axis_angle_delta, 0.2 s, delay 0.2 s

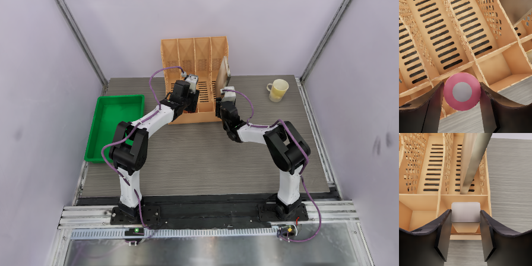R 486 -85 116, 96 4 -27, 5 -100 2, 38. L 492 74 132, 75 -30 -59, -37 -93 0, 44. Camera -168 37 972, 50 0 -86, -2 -100 -1

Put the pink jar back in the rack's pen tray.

right position: 0.4 0.1 -1.4; rotation: 0.10 -0.65 0.75 0.6; gripper: 0.0
left position: -0.3 0.2 -1.3; rotation: 0.73 0.69 0.05 0.6; gripper: 0.0
